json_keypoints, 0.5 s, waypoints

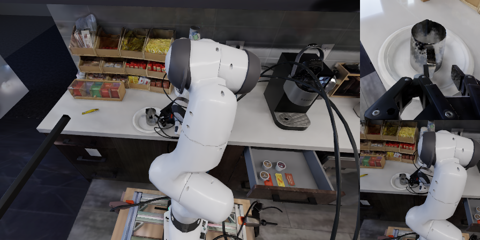R 492 191 83, 45 71 -54, 84 -54 0, 40. Camera -204 2 852, 67 8 -74, 12 -99 0
{"arm": {"points": [438.5, 105.6, 148.2, 467.2, 206.8, 83.2, 517.7, 174.7, 83.1]}}

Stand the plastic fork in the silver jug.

{"arm": {"points": [501.7, 69.4, 311.7, 511.8, 118.8, 198.7, 555.6, 78.2, 200.7]}}
